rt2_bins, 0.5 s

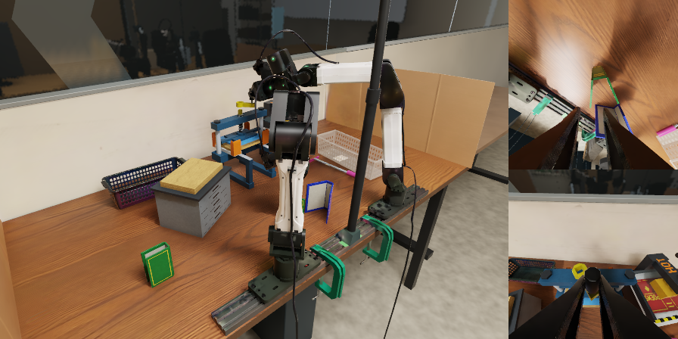R 490 -34 344, 93 6 -37, 6 -100 -1, 18. L 164 61 150, 0 0 -100, 70 -72 0, 33. Camera -414 679 646, 69 -55 -47, -62 -78 -1

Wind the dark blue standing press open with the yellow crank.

0 127 135 124 127 129 91 255 128 128 128 128 128 128 166
